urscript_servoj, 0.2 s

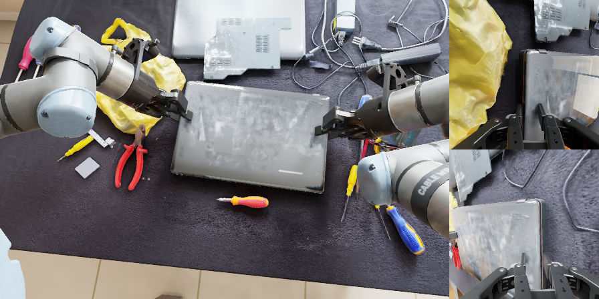R joints -73 -116 -120 -20 123 24, 525 -130 31, 3 58 -82, -4 -82 -58, 30. L joints -72 -113 -114 -57 58 24, 539 192 32, -3 -57 -82, -3 -82 57, 29. Camera 257 38 702, 30 7 -95, 10 -99 -4
servoj([-1.2721, -2.0230, -2.1014, -0.3538, 2.1424, 0.4115]) # right
rq_move(167) # right
servoj([-1.2545, -1.9742, -1.9885, -0.9926, 1.0117, 0.4266]) # left
rq_move(170) # left

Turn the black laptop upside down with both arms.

servoj([-1.2697, -2.0145, -2.1012, -0.3602, 2.1461, 0.3998]) # right
rq_move(238) # right
servoj([-1.2556, -1.9673, -1.9827, -1.0094, 1.0050, 0.4419]) # left
rq_move(239) # left
